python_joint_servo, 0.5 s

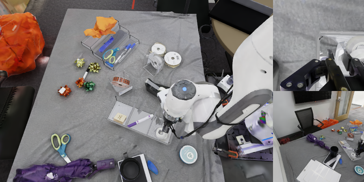R joints -2 17 3 -150 -3 167 22, 426 17 46, -1 1 -100, 33 94 1, 23. Camera 555 261 852, 3 -45 -89, -100 -6 0
arm.servo_j([-0.034, 0.303, 0.053, -2.611, -0.058, 2.917, 0.384])
arm.gripper.move(0.023)

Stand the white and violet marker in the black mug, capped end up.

arm.servo_j([-0.044, 0.166, 0.069, -2.624, -0.053, 2.798, 0.333])
arm.gripper.move(0.028)
